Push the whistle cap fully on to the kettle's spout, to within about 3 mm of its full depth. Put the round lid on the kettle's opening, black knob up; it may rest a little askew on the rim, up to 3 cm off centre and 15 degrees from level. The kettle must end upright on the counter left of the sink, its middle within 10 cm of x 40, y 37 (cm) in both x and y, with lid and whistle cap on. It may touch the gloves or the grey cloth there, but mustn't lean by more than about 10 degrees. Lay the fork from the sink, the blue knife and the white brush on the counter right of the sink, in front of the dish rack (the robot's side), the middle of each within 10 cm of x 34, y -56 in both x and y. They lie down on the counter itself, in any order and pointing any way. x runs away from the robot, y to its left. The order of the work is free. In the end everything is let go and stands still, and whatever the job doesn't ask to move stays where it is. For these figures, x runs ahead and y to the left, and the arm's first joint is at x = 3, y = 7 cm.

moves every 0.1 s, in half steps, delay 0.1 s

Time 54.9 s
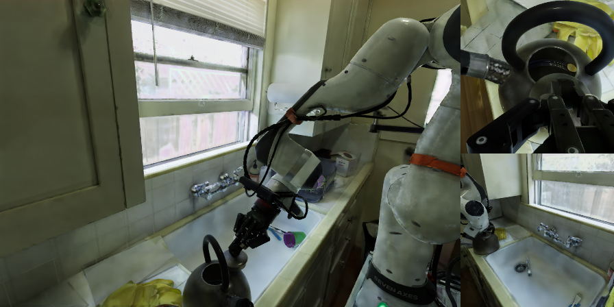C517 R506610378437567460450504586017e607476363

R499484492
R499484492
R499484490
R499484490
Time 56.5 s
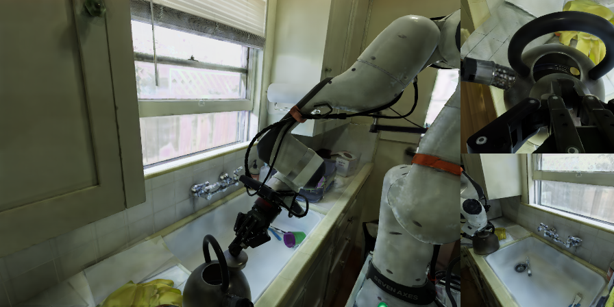C517 R506608376437566460451505587016e610476361

R451506475
R439510474
R435518475
R436526480502502498490
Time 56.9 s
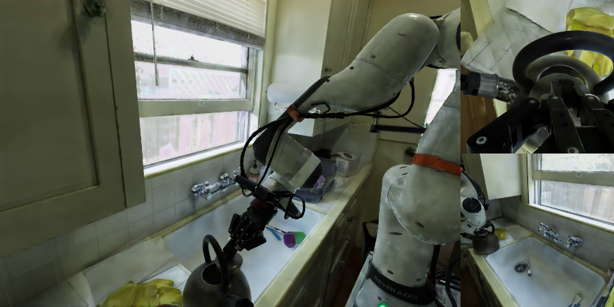C517 R501606372436565459450505586016e608476362

R447538487
R460548495
R473550503
R481548510
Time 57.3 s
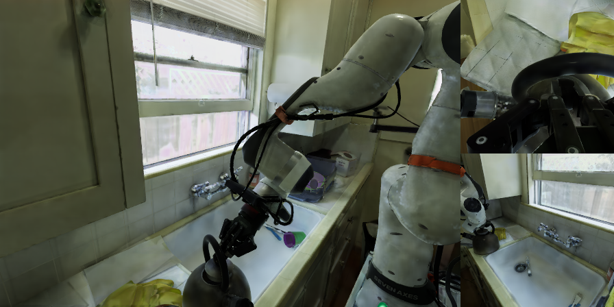C517 R495609368437565458450507587016e601476363

R485542510
R487538508
R493536507
R495536507
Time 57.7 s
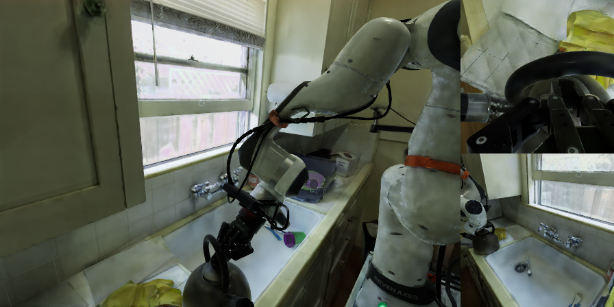C517 R494611368436565459451506587016e597476365

R497534506504498499516
R499534506504498499516
R499534506504498499516
R497532508504498499508
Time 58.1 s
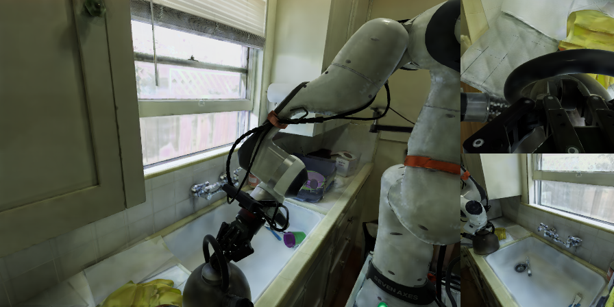C517 R494612368436565459451507587028e596476365

R493522509
R495516507
R499512506
R499504506
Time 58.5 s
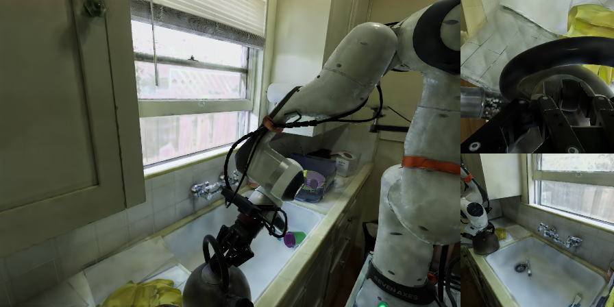C517 R494615368437566459450506586033e593477367

R495494505
R499492504
R499492504
R500492502
R500492502
R502492502
R502494502
R502494500
R502494498
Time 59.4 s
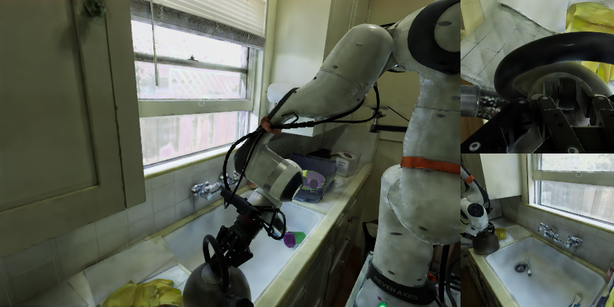C517 R493616369437566460450505587033e592477367

R502496498
R503496496
R504500497
R504500497
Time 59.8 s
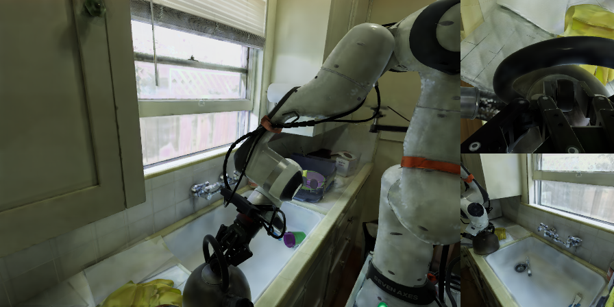C517 R493615369437566460450505587033e592477367

R504502497
R504500497
hold
hold
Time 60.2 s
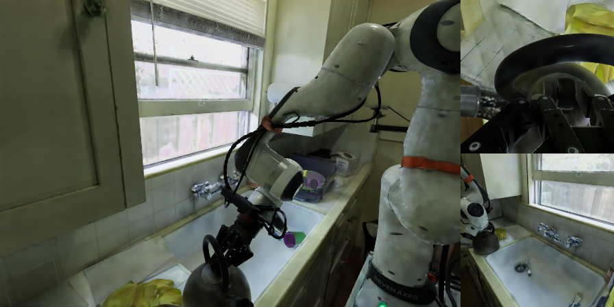C517 R493615369437566460450505587033e593477367

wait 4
R528486516
R556474534
R560476568503502496500
R550482593505504493500
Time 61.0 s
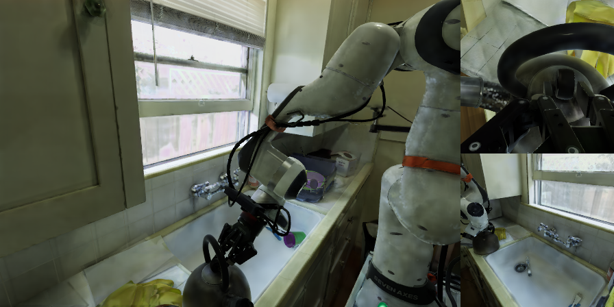C517 R497615372438567460450505586033e595477366

R527508620520508474500
R506534638530512458500
R490566650535514450500
R476586654535514450500
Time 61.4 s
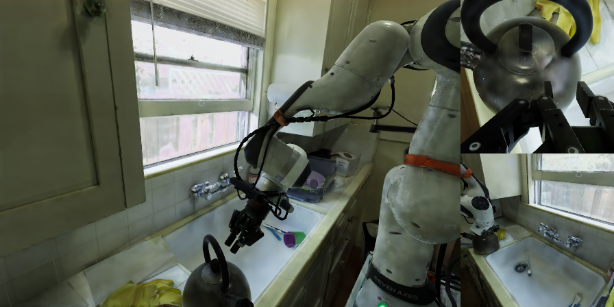C517 R504615393448581473455501589033e597477368

R468616651530512454500
R464640649528512455500
R461658644524510459500
R459668642521510462500
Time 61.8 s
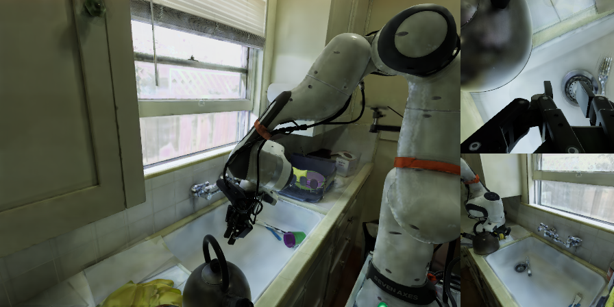C517 R502626410464592487460497591033e584480375

R455674639519510466500
R452676635521508466500
R450676633522506469500
R449674630522504469500
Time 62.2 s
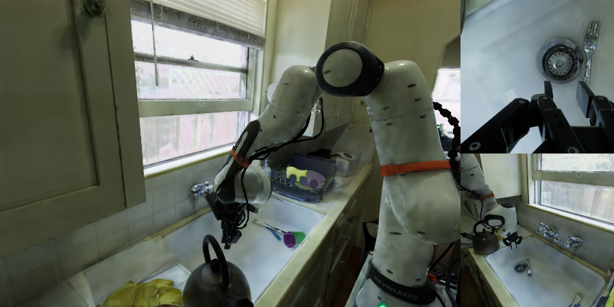C517 R500647429480598496465497593033e563493386

R452678621522504473500
R455682611520502474500
R465666580515498480500
R473646555510496487500
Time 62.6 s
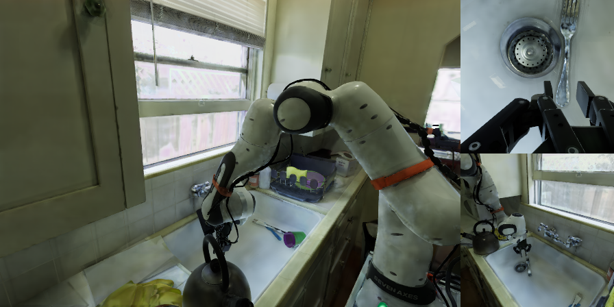C517 R495668445493600505468493594033e545512389

R480602532505496493500
R483564522505496495500
R484536516
R488522513
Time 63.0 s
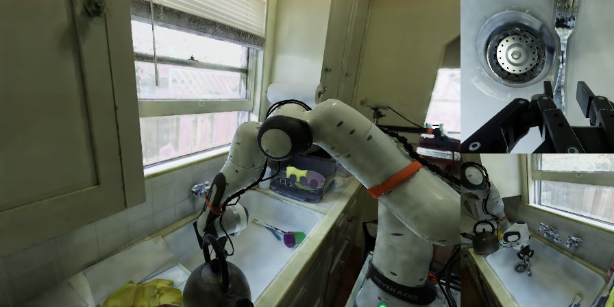C517 R494681449497600508468492594033e537525391

R491518507
R496520503
R500520502
R500518502
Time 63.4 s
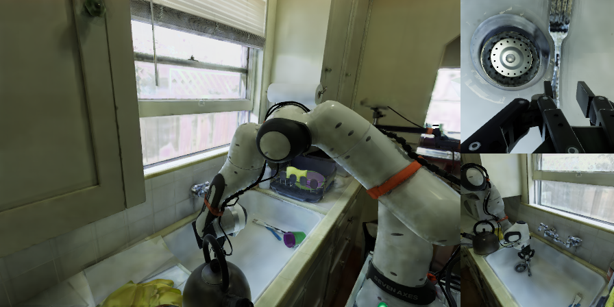C517 R492681450496600509467491594033e537527391

R500512500
R500504500
hold
R500496500
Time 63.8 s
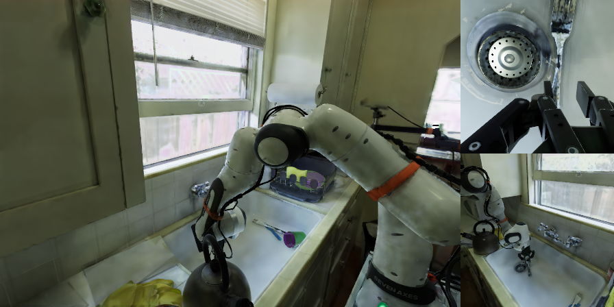C517 R492684450498600509466490593033e536529390

R500494500
R502496498
R503496496
R503496496
R503496496
R503496496
R503496496
R503496496
R503496496
R503496496
R503496496
R503498496
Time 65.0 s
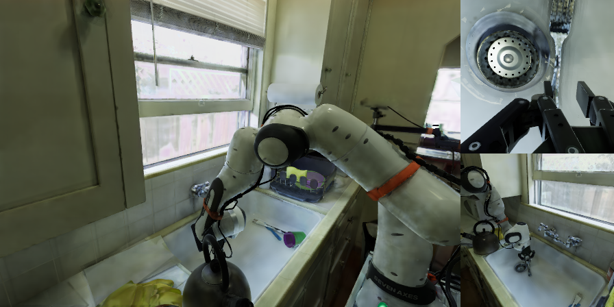C517 R492684451498600509466491594033e536529390

R500498498
hold
hold
hold
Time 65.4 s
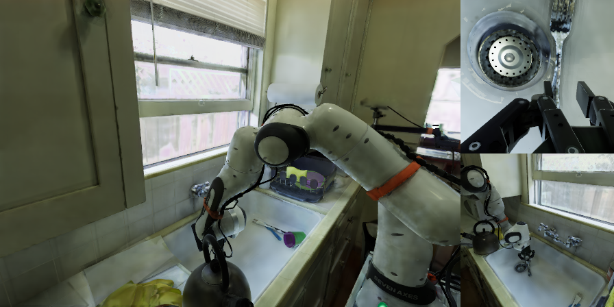C517 R493683450498600509466491594033e536529390

hold
R492532499498504502500
R486564500498510502500
R485584506500510502500
R484598514502508502500
R483588520
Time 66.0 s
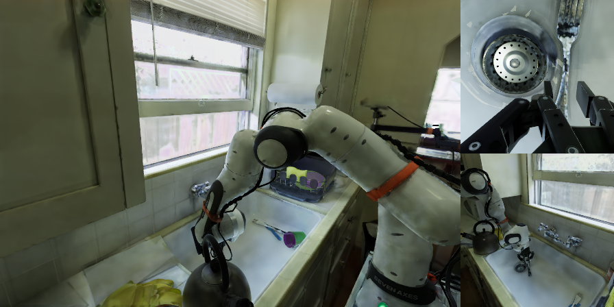C517 R492688448498600507469493595033e535532391

R483570522
R481552524503504504500
R481540522503502504500
R481530520503502504500
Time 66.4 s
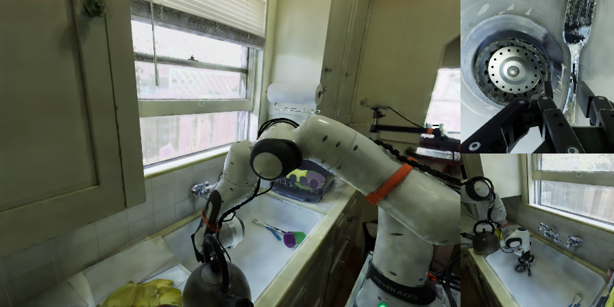C517 R492696449499600507469493595033e533539392

R484526516503502504500
R486522514503502504468
R488522513503502504468
R490522513503502504471
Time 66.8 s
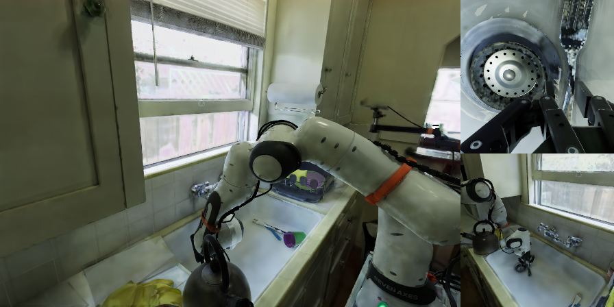C517 R492696449499600507469493595024e533540393

R490522513503502504481
R492520513503502504491
R494520511502500502491
R497520508502500500491
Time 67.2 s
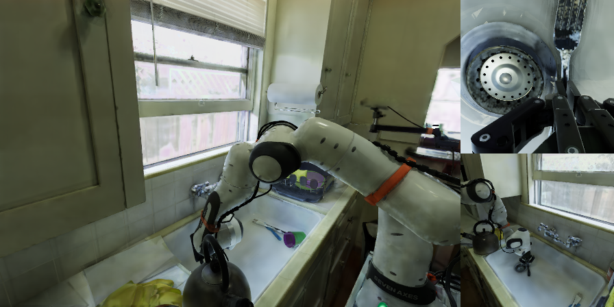C517 R490697450498600508471492595009e533540393

R499520506
R499520504
R501520504
R501520504
R501520504
R501520504
R501520504
R501520504
R501520504
R501520504
R501520504
R501520504
R507476505
R511432506
R549390512504492501491
